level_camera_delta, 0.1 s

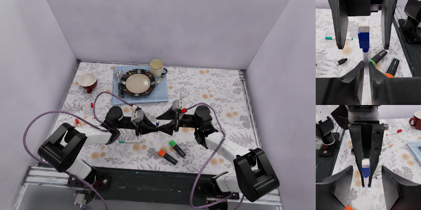R 13 734 362, -100 1 8, 8 4 100, 48. L 2 788 358, 100 1 -8, -8 -4 -100, 8. Camera 943, 1 85 53, 100 -1 0

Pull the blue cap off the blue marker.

R500500500500500500499 L500500500500500500492
